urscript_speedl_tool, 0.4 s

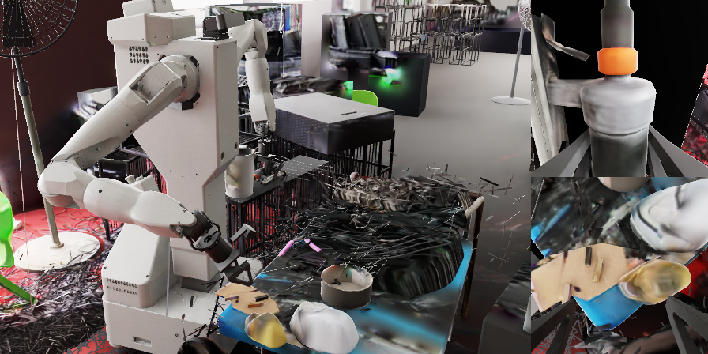R -64 739 1257, 53 81 24, 42 -1 -91, 89. L -17 839 2346, -8 98 -16, -86 1 51, 47. Camera 1381, 0 34 94, 100 0 0

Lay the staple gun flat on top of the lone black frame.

speedl(in_tool([0.000, 0.000, 0.000, 0.00, 0.00, 0.00]), a=5) # right
rq_move(2) # right
speedl(in_tool([-0.004, 0.000, 0.028, 0.00, 0.00, 0.00]), a=5) # left
rq_move(252) # left
